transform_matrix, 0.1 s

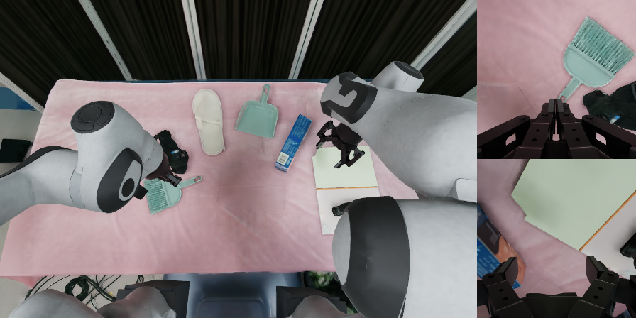R 476 -282 115, -21 22 -95, -77 -64 2, 72. L 354 181 183, 1 -14 -99, 52 84 -11, 1. Camera 147 -9 856, 38 1 -93, 5 -100 1
right matrix: 0.601 -0.771 -0.211 0.476 -0.739 -0.637 0.221 -0.282 -0.305 0.023 -0.952 0.115; gripper: 0.072
left matrix: -0.852 0.523 0.012 0.354 0.517 0.845 -0.137 0.181 -0.081 -0.111 -0.991 0.183; gripper: 0.001

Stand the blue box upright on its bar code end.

right matrix: 0.659 -0.677 -0.328 0.518 -0.638 -0.734 0.233 -0.269 -0.398 0.056 -0.916 0.106; gripper: 0.079
left matrix: -0.852 0.524 0.012 0.354 0.518 0.845 -0.136 0.182 -0.081 -0.110 -0.991 0.183; gripper: 0.000
